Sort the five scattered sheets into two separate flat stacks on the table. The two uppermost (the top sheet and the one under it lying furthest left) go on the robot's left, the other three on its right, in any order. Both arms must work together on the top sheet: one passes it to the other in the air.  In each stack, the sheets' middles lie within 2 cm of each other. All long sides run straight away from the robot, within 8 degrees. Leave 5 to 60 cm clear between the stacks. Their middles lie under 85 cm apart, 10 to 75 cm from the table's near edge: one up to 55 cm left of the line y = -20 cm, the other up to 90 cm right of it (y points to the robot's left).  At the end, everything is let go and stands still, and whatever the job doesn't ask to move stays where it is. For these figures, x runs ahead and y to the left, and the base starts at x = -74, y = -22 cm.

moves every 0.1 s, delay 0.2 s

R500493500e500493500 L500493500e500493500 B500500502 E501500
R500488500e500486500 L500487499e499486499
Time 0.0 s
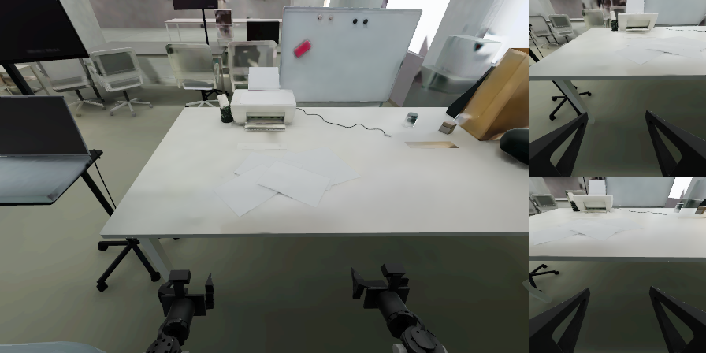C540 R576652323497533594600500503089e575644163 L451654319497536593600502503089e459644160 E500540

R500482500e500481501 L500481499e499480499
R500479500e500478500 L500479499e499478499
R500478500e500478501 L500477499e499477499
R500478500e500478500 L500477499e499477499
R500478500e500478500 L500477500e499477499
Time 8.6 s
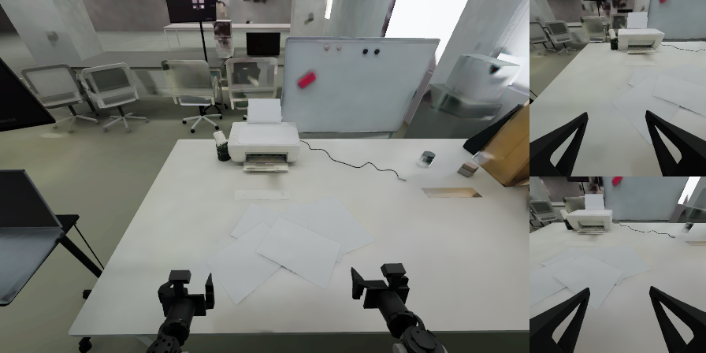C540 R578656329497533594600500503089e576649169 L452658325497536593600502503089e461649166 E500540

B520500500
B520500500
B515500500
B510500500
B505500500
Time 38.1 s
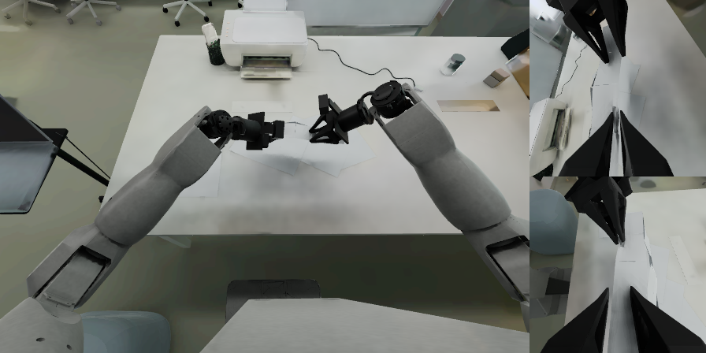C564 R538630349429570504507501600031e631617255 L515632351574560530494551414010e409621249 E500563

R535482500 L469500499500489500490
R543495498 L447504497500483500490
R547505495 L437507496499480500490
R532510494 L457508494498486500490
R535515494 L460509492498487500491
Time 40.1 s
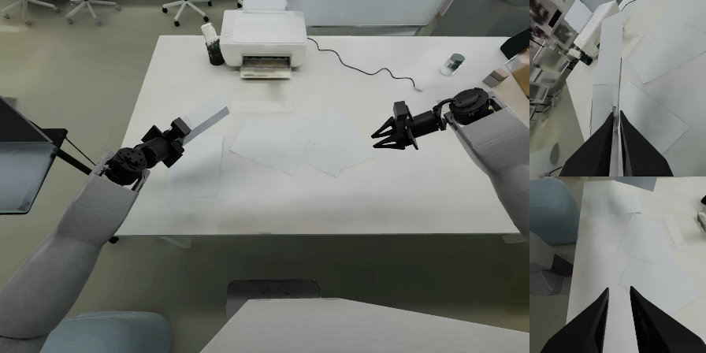C564 R586632346428570505507501600031e652605238 L434633350517556581568553449010e393619205 E500563

L437508494499477498491
L446507495499480498491
L453506496499483498491
L471507497499487498491
L483508498500489498491e520514501
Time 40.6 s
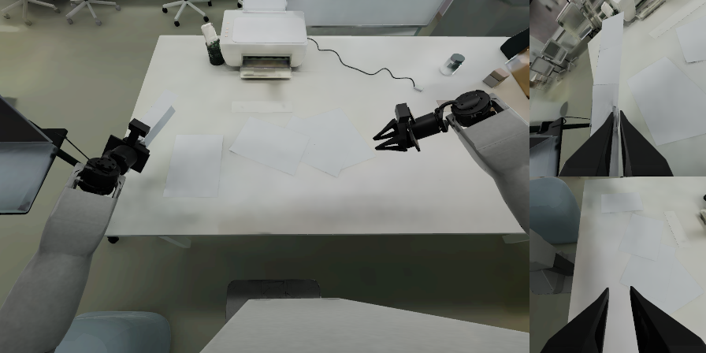C564 R587633345429571504507501600031e653604238 L404636347488557581583551476010e400624197 E500563

L504514499499492496491e526518503
L518517501499493495491
L537523502499494494491
L549528502498494492491
L558535502497494490491
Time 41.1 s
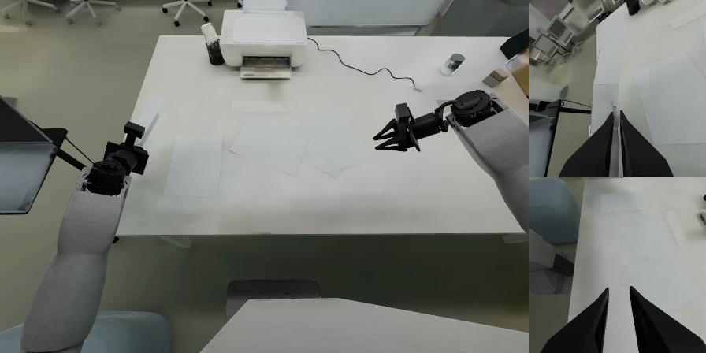C564 R587633345429571504507501600031e653604238 L406644347479560577588546489010e413632198 E500563

L558536503498494489491
Re503494501 L553541503498494487491
Re504494501 L552548502498494484491
L552553501498494482491e564514501
L554555501498494481491e562510501
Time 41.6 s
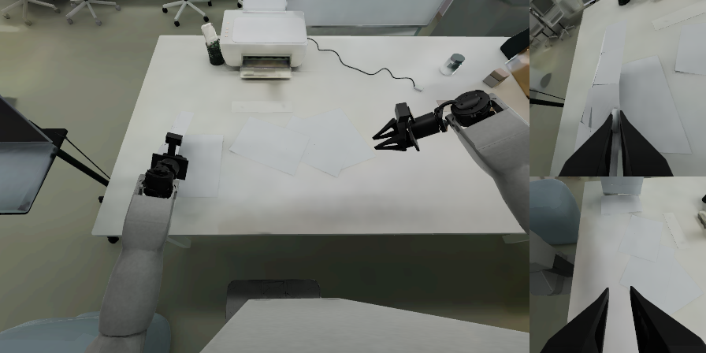C564 R587633345429570504507501600031e653603238 L430663348483566573596529496010e438643200 E500563

L551551501498495483491e554507501
L546545502499496485491
L533532502500498490491
L524523501500498493491
L513514501500498496491
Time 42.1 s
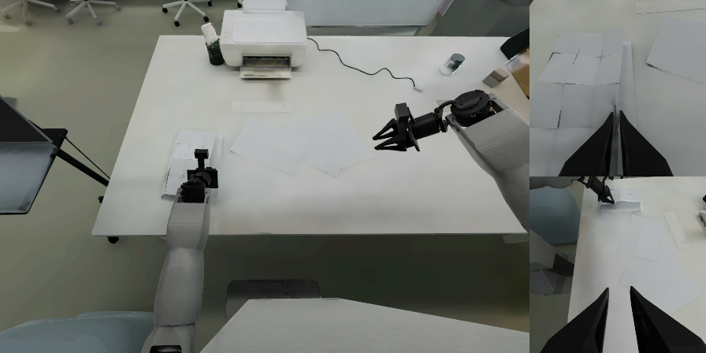C564 R587633345429570504507501600031e654603238 L453687348496571570600504502010e460646201 E500563

L510510501500499497491
L508508499
L507506498
L506506497498501498515
L506506497498501498515
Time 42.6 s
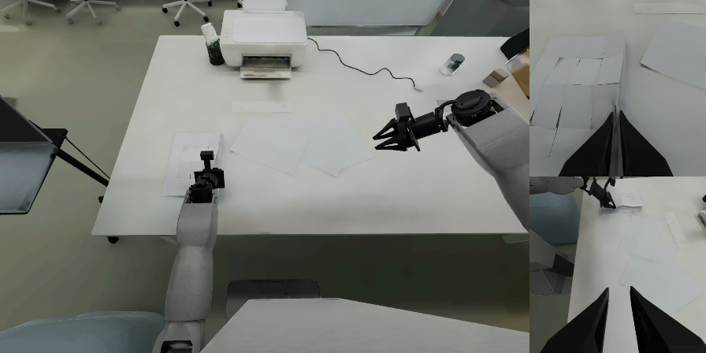C564 R587632345429570504507501600031e654603238 L454687350495568573600502505010e464647202 E500563

L506506497498501498513
hold
L500497501
L499497501
L500498500
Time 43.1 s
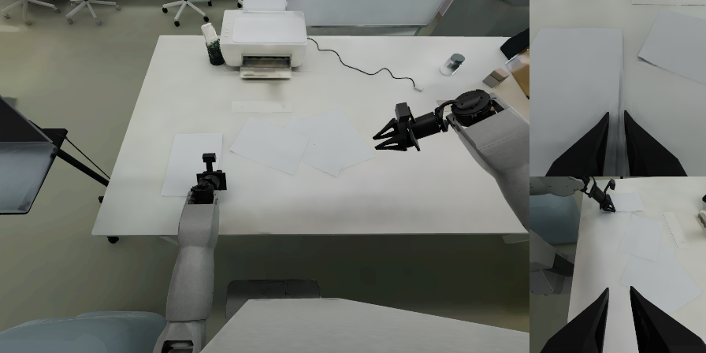C564 R587632345429570504507501600031e654603238 L456691349497570571600500504023e465647202 E500563

L499492500500500500509
L499486500500500500509
L499481500501500500505
L499480500e491499499
L499484499e490499500
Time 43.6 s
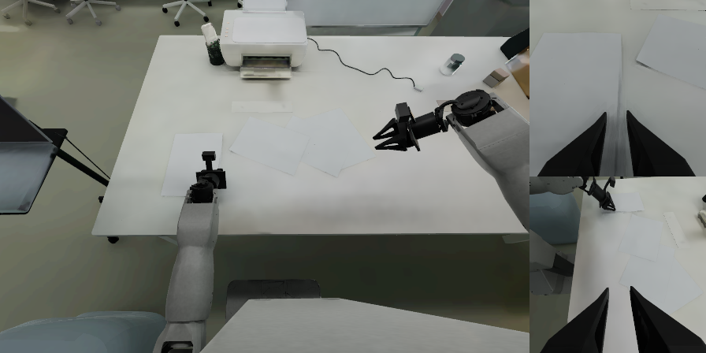C564 R587632345429570504507501600031e654603238 L456686349497570571600500504031e464647202 E500563

L496487499
L496493500
L497498500
L497500500
L497499500
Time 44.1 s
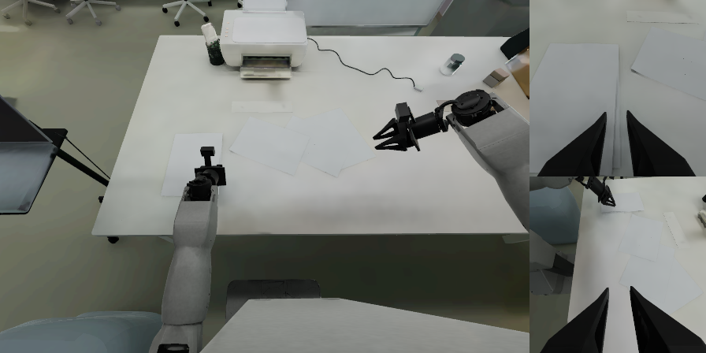C564 R587632345429570504507501600031e654603238 L457680349499569572600499503031e462647202 E500563

L497499500
L498499499
hold
R503508505500505500540 L496488497499500500540
R505517510500511500540 L493476494499500500540
R508531513498517501540 L488458492501500500535
R509542513497521501524 L486450489502500500516
R508547514497522501512 L483452484503501500506
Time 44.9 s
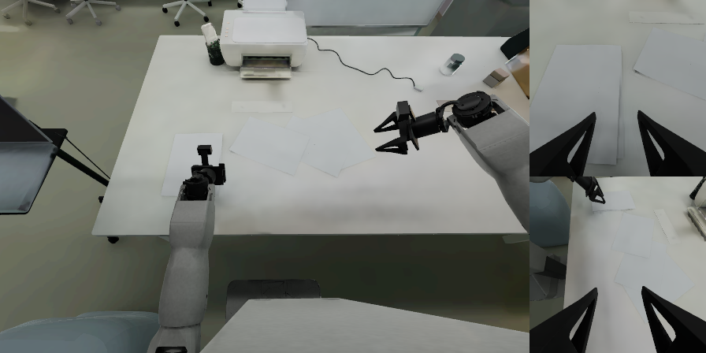C564 R591636351431570517522498598078e652605236 L454673347497571571600500504074e458646200 E500563

R507546513497522502500 L478454480504503501500e428486481
R508544515497522502500 L466459470508504502500e427480463
R509543516498523502500 L460463464513505502500e429472448
R508544516498523502500 L459475462515506501500e436467440
R506545515497523503500 L463485460514507501500e446464439
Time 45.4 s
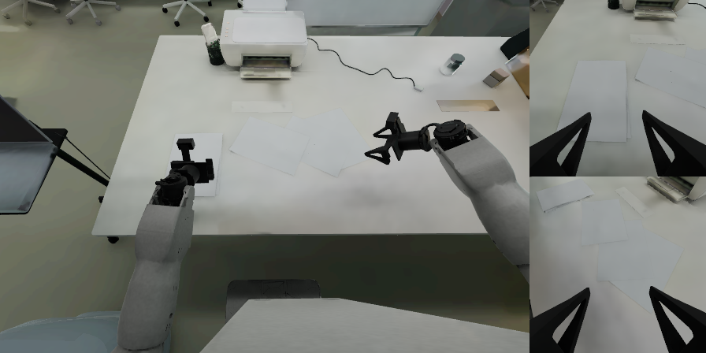C564 R598657361442570542559501580089e643616231 L444654340499562578600499502079e438641191 E500563

R505544514497522503500 L471491465511506501500e459467447
R503541514498521503500 L476493469510506500500e471471455
R503537512498518502500 L485495478507505500500e482479469
R502534510498515502500 L490500485503502500500
R499533506499509502500 L500500495
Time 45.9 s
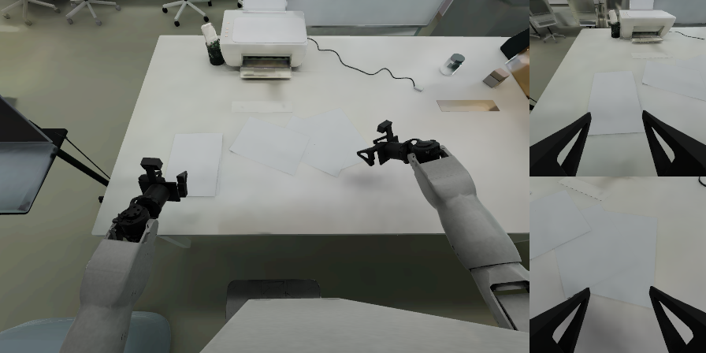C564 R604677371461570560586503552089e628629229 L429649326505547588600501494079e421631172 E500563

R499532503499505501500 L502498499
R498525501 L501497500
R500515502 L501498500
R499505502 L502498500
L502498500
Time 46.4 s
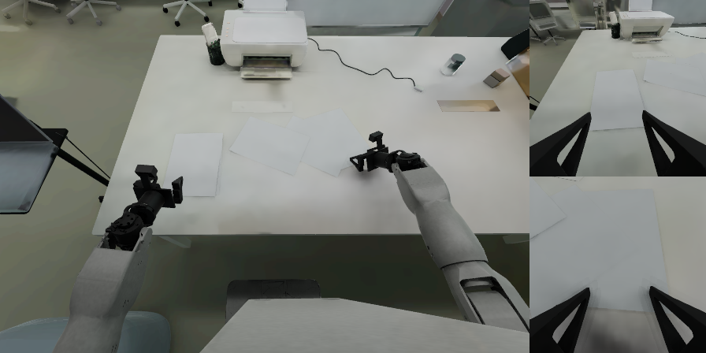C564 R603691371465571562590506543089e619634230 L429650325506547588600501493079e419628168 E500563

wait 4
R500502499
R500506500
R500509500
R500510500
R499513498
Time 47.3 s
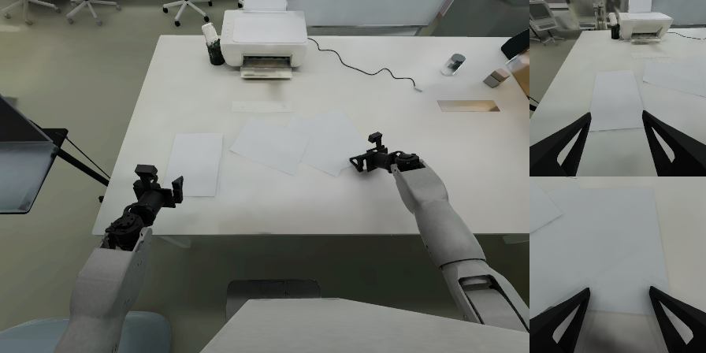C564 R604692373466570563590505543089e619634231 L429650325506547588600500493079e420628168 E500563

R498516497
R498518496
R498521493
R498523490496500500500
R497528488496500500500
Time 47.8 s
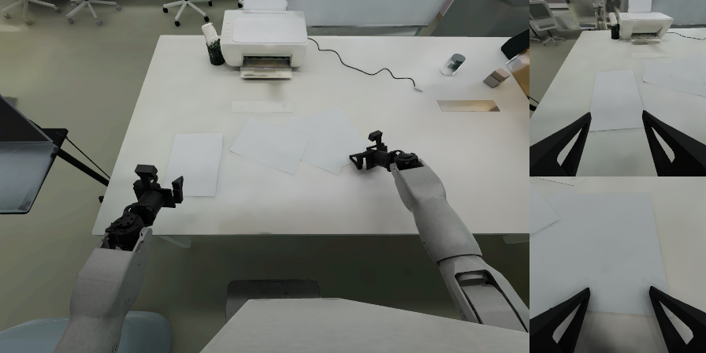C564 R605692376465567566590504544089e618634234 L429650325506547588600500493079e420628168 E500563

R497528487495501500500
R497527485494501499500
R497527483493501499500
R498528482493501499500
R498528482493501499500
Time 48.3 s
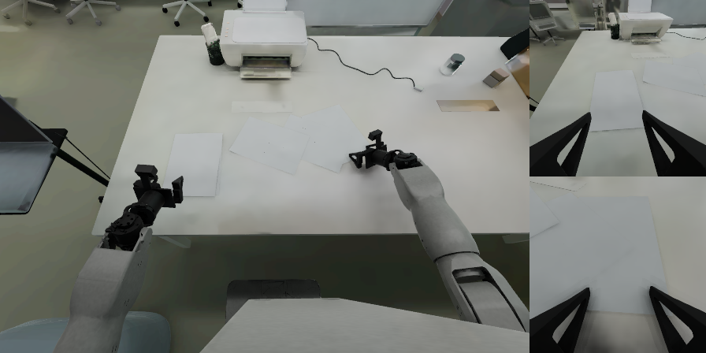C564 R605693378464565568590504544089e617634234 L429650325506547588600500493079e420628168 E500563

R498528482493501499500
R498528482493501499500
R498529482493501499500
R498529482493501499500
R498529482493501499500
R498529481493501499500
R498529482493501498500
R498529481493501498500
R498529481493501499500
R498529481493501499500
R498529481493500499500
R500529478493503499500
R503530474493507499500
R506530467492512499500
R508532461492514499500
R508534456492515499500
R506535454491516500500
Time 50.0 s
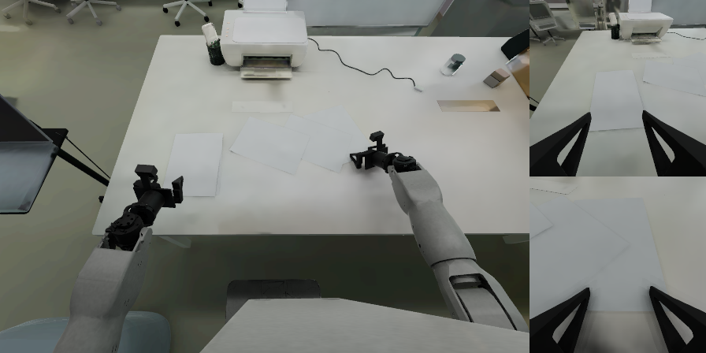C564 R607692375474564572595503532089e613637229 L429650324506547588600500493079e420628168 E500563

R504536453491515500500
R501537455490513500500
R499538459490510501500
R498539461489508501500
R498538461489507501500
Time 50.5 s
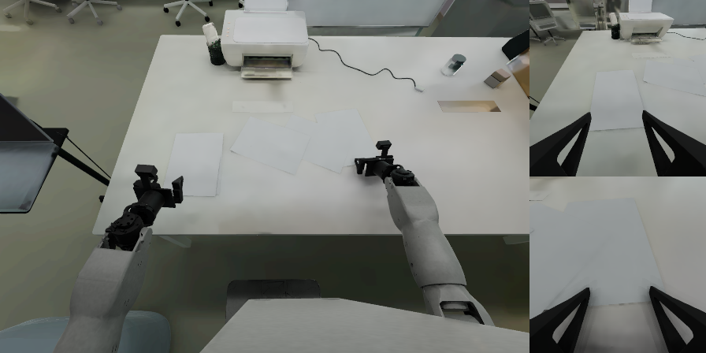C564 R612692367491562578600504509089e605641218 L429650325506547588600500493079e420628168 E500563

R498539461489507501500
R497540463489506501500
R496541463489506501500
R497541462488506501500
R497542461488506502500
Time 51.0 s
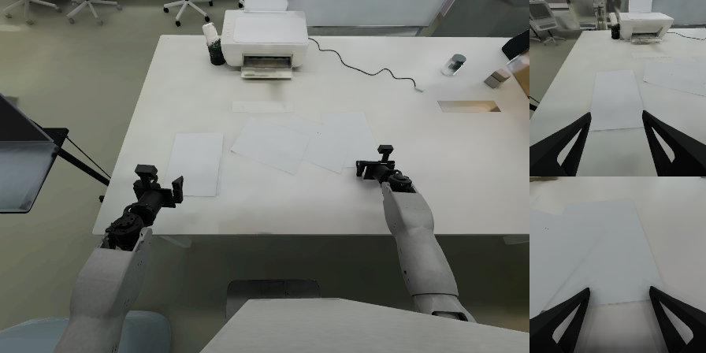C564 R613692364499561579600504498089e599643214 L429650325506547588600500493079e420628168 E500563

R496543464488504502500
R496543466488502501500
R496543467488501501500
R496543467488501502500
R496544467487501502500
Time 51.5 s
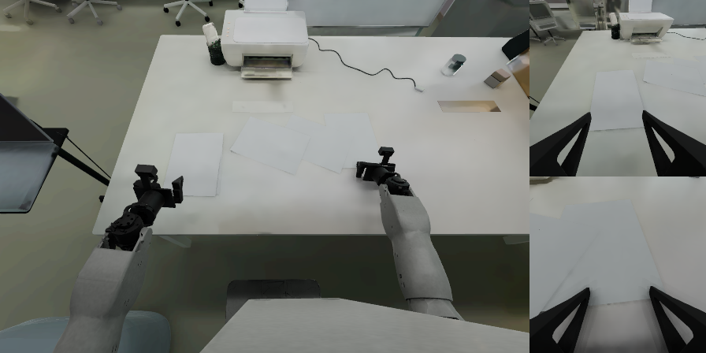C564 R613692362503560580600504493089e596644212 L429650325506547588600500493079e420628168 E500563

R496543467487501501500
R496544467487501501500
R496544467487500502500
R496544467487501502500
R496544467487501501500
R496544467487500501500
R496544467487501502500
R496544467487501502500
R497531476487500501500
R497518484487500501500
R498508491488500501500
R499498499492501501500
R499487499495500501500
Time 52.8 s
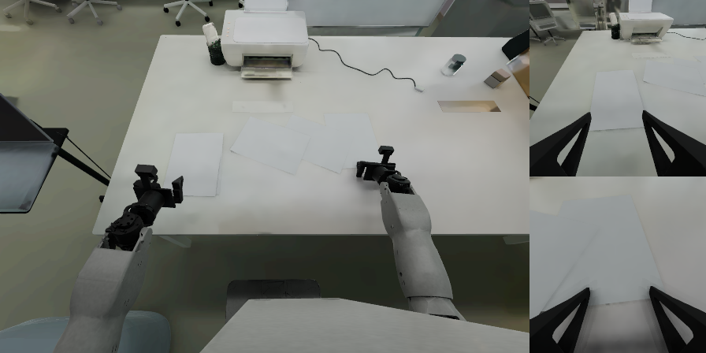C564 R613692362503566575600504493089e596644213 L429650325506547588600500493079e420628168 E500563

R498477499
R498471500
R500471500
R493482499500496500460
R485492499500490500460e527492496
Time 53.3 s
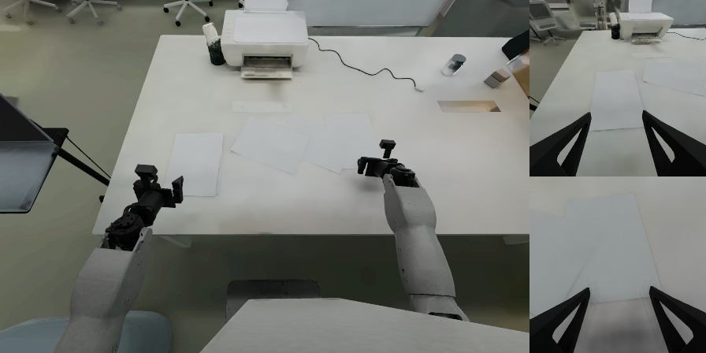C564 R611684361502570571600504493089e599643215 L429650325506547588600500493079e420628168 E500563

R479494499500484500460e540488497
R478492499500481499478
R480489501501480497494
R476487502501479498500
R473487503501478498500
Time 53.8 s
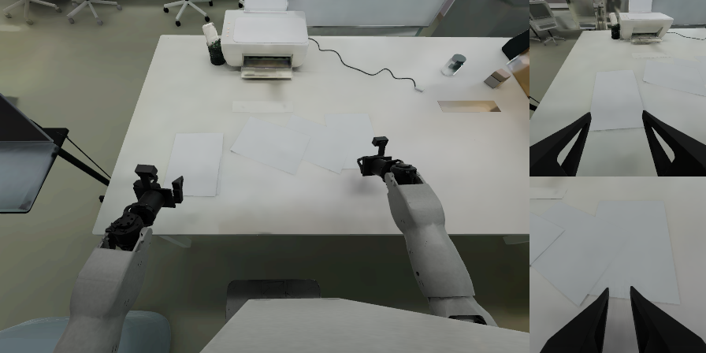C564 R600681360483570569598505519032e611639215 L430650325506547588600500493079e420628168 E500563

R476485506502479498500
R475488506501479498500
R475491506501479498500e529479525
R473498505501479499500e522482527
R473502506501479499500
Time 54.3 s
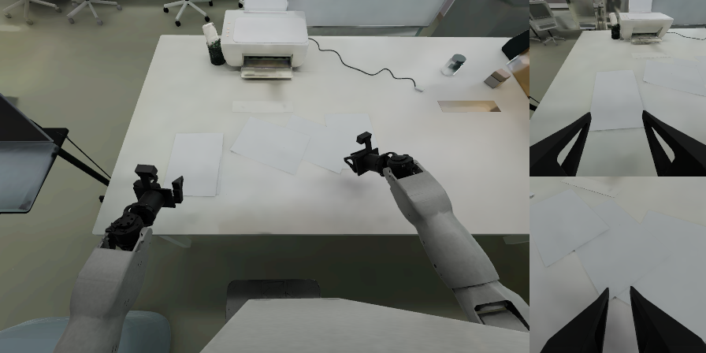C564 R582677361458570557582504556032e625632223 L429650325506547588600500493079e420628168 E500563

R472506507501480498500
R468506508502480499500
R469505506501482500500
R475505506501485499500
R479502506501488500500
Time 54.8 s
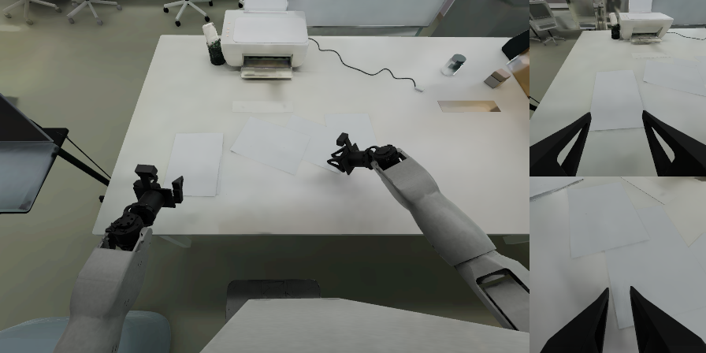C564 R566682361440570538556502583032e629626236 L429650325506547588600500493079e420628168 E500563

R482501505501490500500
R488501504501493500500
R491501502500495500500
R496500501
hold
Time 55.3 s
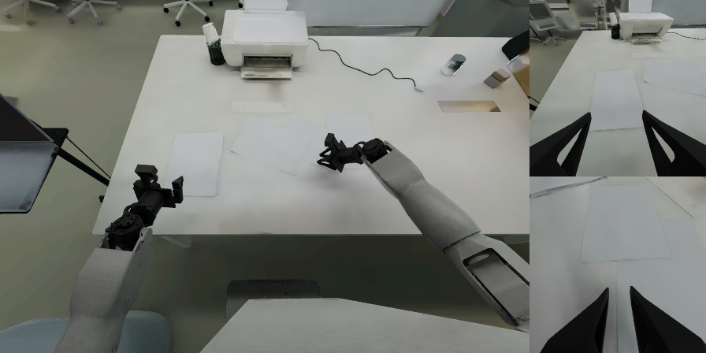C564 R558684362435570529542501591032e626625244 L429650325506547588600500493079e420628168 E500563

hold
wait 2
R499503500
R499506500
R500507500
R500507501
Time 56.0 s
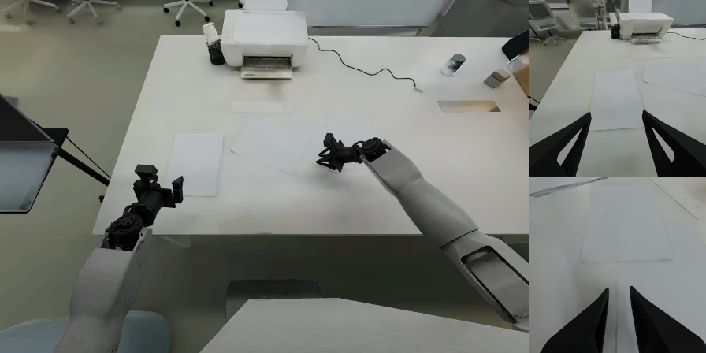C564 R558685363435570529541501591032e626625245 L429650325506547588600500493079e420628168 E500563

R500507501
R500504501
R499503500
R500504501
R501506501
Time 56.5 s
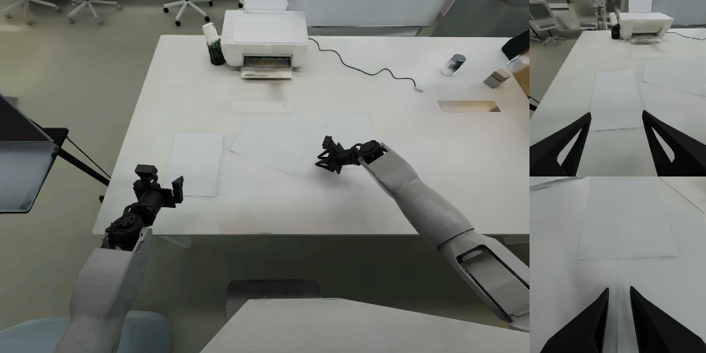C564 R558688362435570528541502591032e624626245 L429650325506547588600500493079e420628168 E500563

R500507501501501500500
R500507501
R499505500
R500503500
R500503500
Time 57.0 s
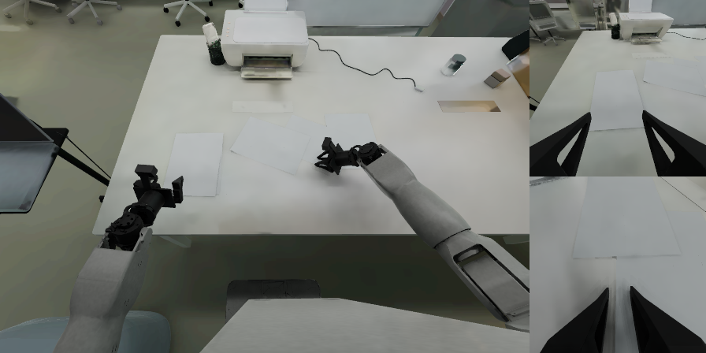C564 R558691363435570530542501591032e623627245 L429650325506547588600500493079e420628168 E500563

R500503500
R500504500
R499503500
R500503499
R500504499
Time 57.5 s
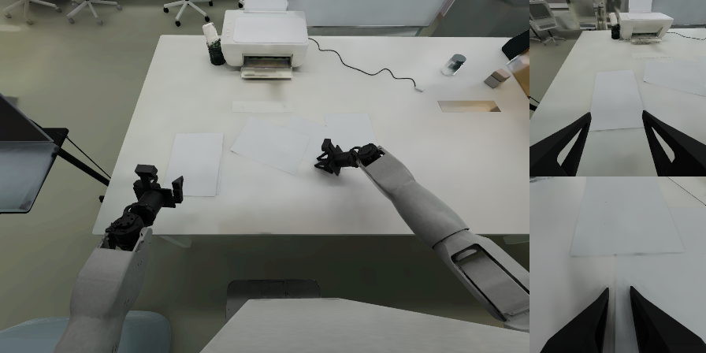C564 R558693363435570529542501591032e623627246 L429650325506547588600500493079e420628168 E500563

R500505499
R500500500
R500500500
hold
hold
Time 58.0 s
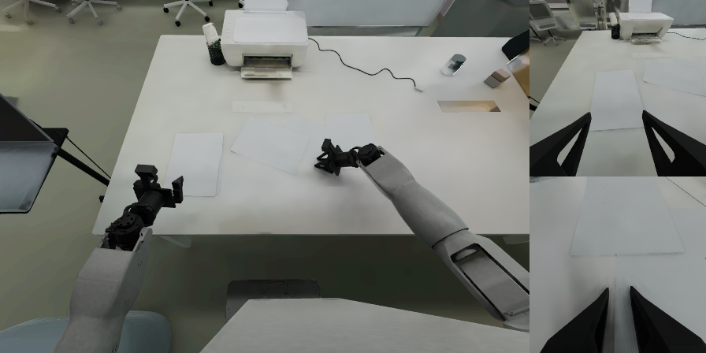C564 R558693363434569529541501591032e622627246 L429650325506547588600500493079e420628168 E500563

R500500500500500500468
R500500500500500500468
R500500500500500500483
R501500500500500500492
R501500500500500500492
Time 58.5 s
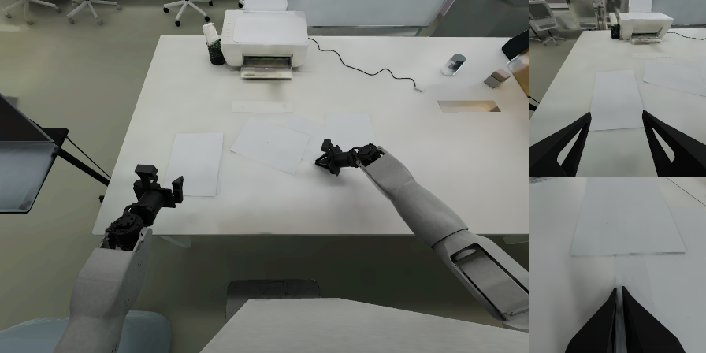C564 R558693363434569529541501591009e623627246 L429650325506547588600500493079e420629168 E500563

R501500500500500500492
R501495500
R501489501
R501487501
R499486500
R501491500
R501494500
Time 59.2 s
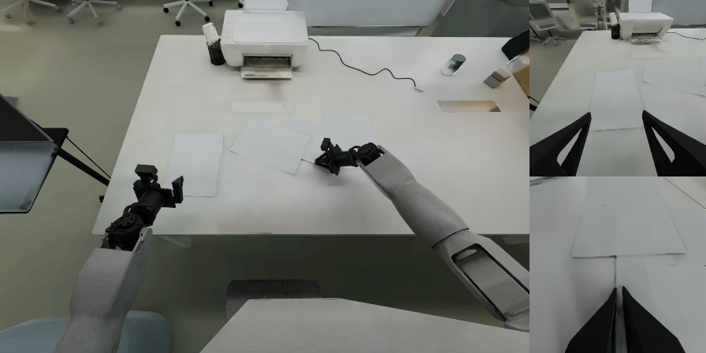C564 R557691363435570529541501591009e623627246 L429650325506547588600500493079e420628168 E500563

R500496500
R499496500
R500496500
R500497499
R500497500
R500497500
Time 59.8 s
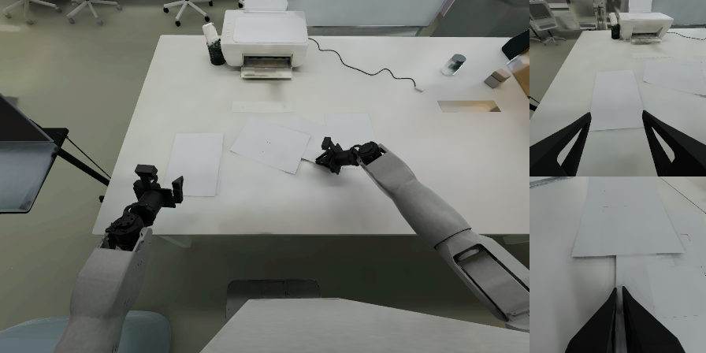C564 R557690363435570529541501591009e623626246 L429650325506547588600500493079e420629168 E500563

R499498500
hold
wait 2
R501499500500502500492
R502498501500505500492
R504498501500510499492
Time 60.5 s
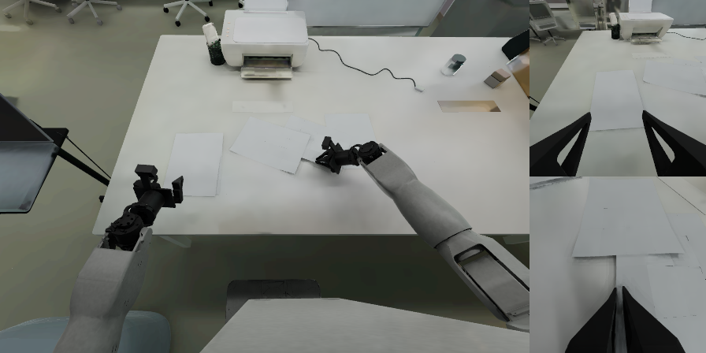C564 R557689363435570529542501591009e624627245 L429650325506547588600500493079e420628168 E500563

R506499500499514499492
R506500499499517500492
R506500500499519500492
R503501501499519501492
R502503502499518501492
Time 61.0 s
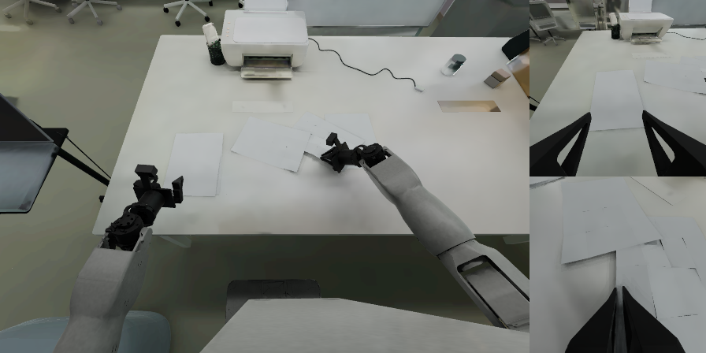C564 R564687367447571546565499576009e622630239 L429650325506547588600500493079e420628168 E500563

R504503504499519501492
R505502506499519501492
R505501508500519501492
R504502509500519501492
R505502510500519502492
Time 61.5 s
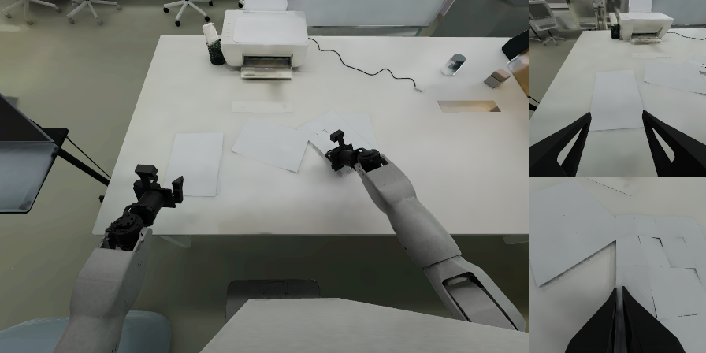C564 R570687371466571562587499549009e611637232 L429650325506547588600500493079e420628168 E500563

R506502512499519502492
R507502513499518501492
R508502513499517501492
R506502511500514502492
R506500511500512501492
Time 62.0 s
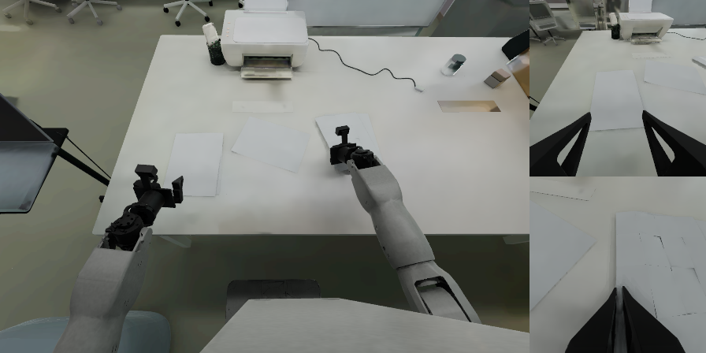C564 R576688377488570570598499517009e596642232 L430650325506547588600500493079e420628168 E500563

R503503509500509501492
R502507507500506501492
R501509503499503500492e498498504
R500508500
R501502501
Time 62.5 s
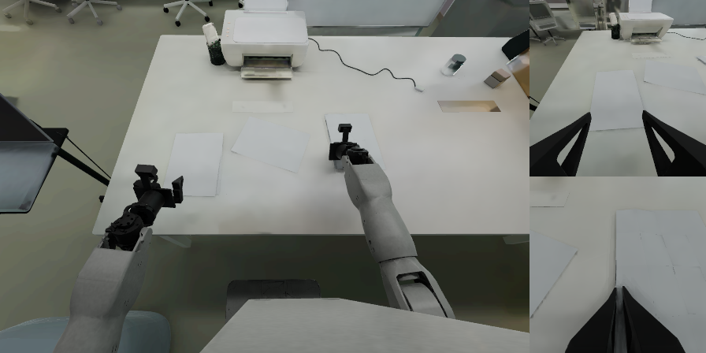C564 R578690381497571571600501503009e587643234 L430650325506547588600500493079e420628168 E500563

R502500501
R502499501500500500516
R502499501500500500516
R501499501500500500513
hold
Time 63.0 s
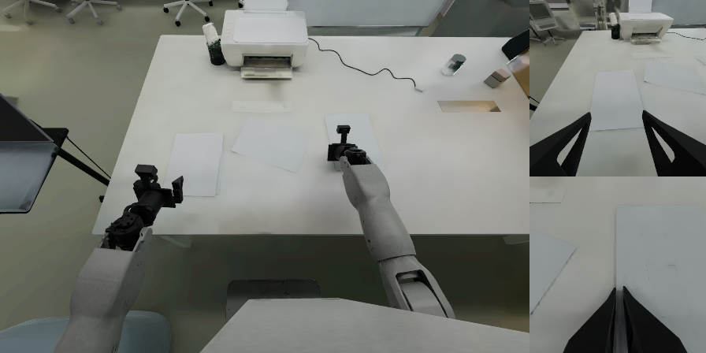C564 R578691381497571570600501503022e587643234 L430650325506547588600500493079e420628168 E500563

hold
hold
hold
R500494500500500500509
R500487500500500500509
R500481500501500500505
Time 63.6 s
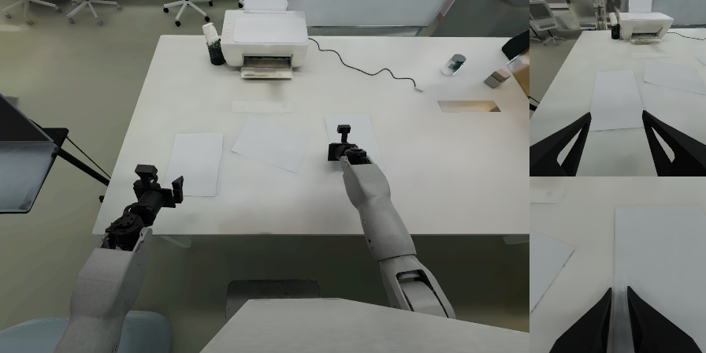C564 R578691381497571570600501503027e587643235 L430650325506547588600500493079e420628168 E500563

R500478500
R501482499
R501486499
R502493499e508498500
R502497499e507498500
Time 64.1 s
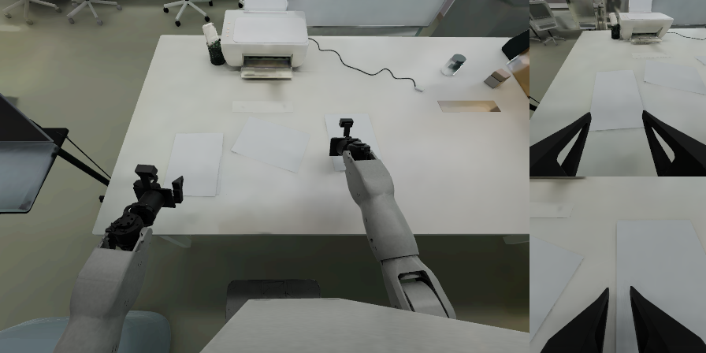C564 R578682382497570572600501504031e588643235 L430650325506547588600500493079e420628168 E500563

R504499499
hold
hold
hold
R490496497500495500500
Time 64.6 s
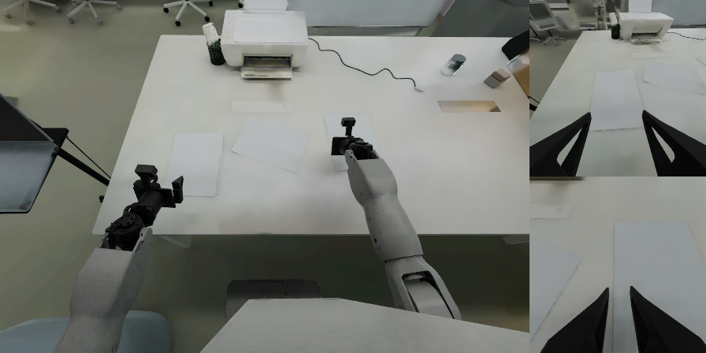C564 R579681382497570571600501503031e591642234 L430650325506547588600500493079e420628168 E500563

R479492494500489500500
R468489490500482500500
R469488488500480499500
R470486488500478498500
R468485489500477498500e541484512
R467482492501477498500e539481518
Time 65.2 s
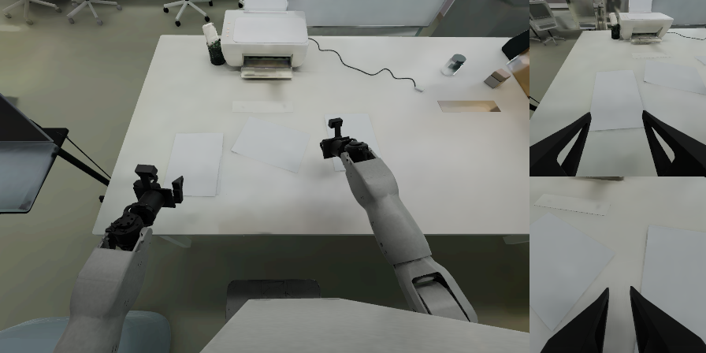C564 R561678375474571566594503533031e600640235 L430650325506547588600500493079e420628168 E500563

R469481495502478498500
R466489494502478499500
R461497492502478499500
R457506490501478499500
R455512490500478499500
